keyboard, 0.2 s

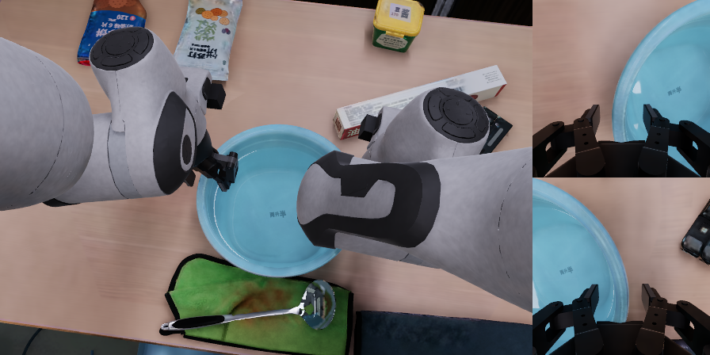R 133 798 283, -17 99 4, 96 17 -22, 50. L -94 798 336, 17 98 -4, 96 -18 -22, 49. Camera 888, 0 92 39, 100 0 0

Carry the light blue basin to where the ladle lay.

R> x40 L> x40
